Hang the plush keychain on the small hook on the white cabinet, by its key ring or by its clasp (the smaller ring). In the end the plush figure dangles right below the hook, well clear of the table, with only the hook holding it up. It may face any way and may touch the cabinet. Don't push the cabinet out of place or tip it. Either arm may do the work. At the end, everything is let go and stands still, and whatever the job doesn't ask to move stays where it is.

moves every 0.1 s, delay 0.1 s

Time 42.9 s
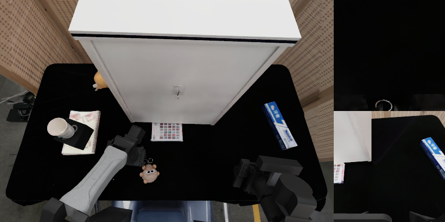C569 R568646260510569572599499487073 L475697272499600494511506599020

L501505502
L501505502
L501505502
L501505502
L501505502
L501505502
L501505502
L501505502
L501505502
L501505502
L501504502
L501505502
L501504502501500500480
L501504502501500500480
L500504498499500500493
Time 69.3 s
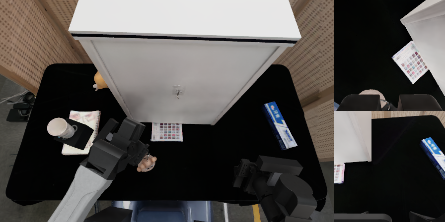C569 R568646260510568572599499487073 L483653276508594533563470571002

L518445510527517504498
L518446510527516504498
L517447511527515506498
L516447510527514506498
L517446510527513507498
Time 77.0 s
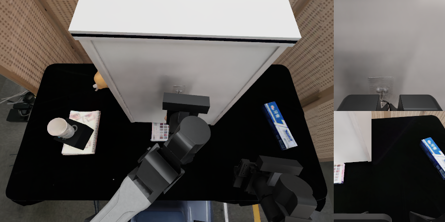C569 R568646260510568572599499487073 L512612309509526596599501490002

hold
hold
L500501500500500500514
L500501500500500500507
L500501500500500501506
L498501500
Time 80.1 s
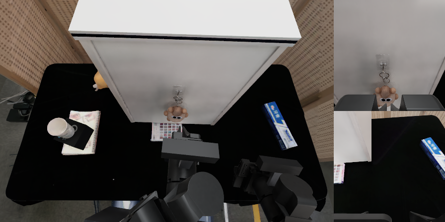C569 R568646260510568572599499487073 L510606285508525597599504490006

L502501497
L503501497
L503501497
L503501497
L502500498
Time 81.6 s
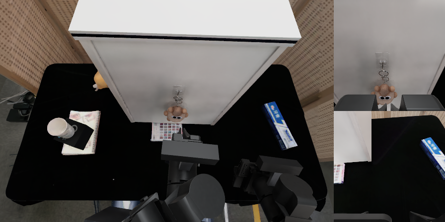C569 R568646260510568572599499487073 L511606284509525596600503490006

hold
hold
hold
hold
hold
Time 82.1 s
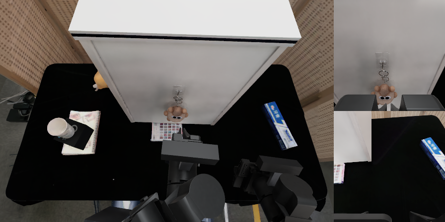C569 R568646260510568572599499487073 L511606284509525596600503490006

done
